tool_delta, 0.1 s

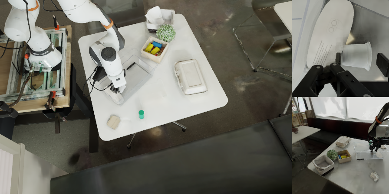R -169 1156 656, 2 100 8, 39 -8 92, 63. Camera 1200, -2 89 45, 100 2 0

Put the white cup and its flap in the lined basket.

R498496510501498502501
